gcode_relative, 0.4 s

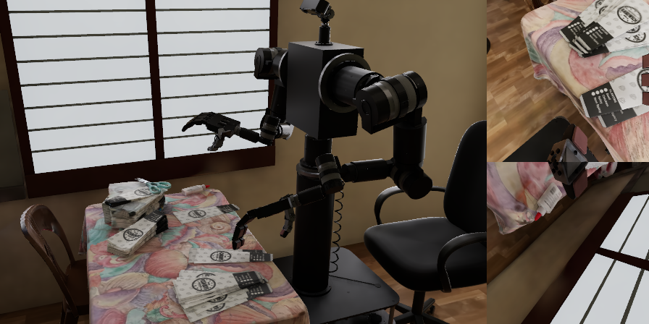R 353 -473 239, 93 1 -38, 1 -100 0, 117, tips -37 84 168, 68 210 227, 65 238 202, 65 258 170. L 297 241 75, -11 -62 -78, -88 -30 37, 117, tips -33 -92 163, 54 -217 211, 50 -244 186, 47 -261 153. Camera 947 1677 957, -32 -88 -34, -94 34 0

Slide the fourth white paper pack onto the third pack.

T2 G91 G1 X-12.6 Y20.8 Z-2.1 A-0.5 B0.4 C0.8 S117.0
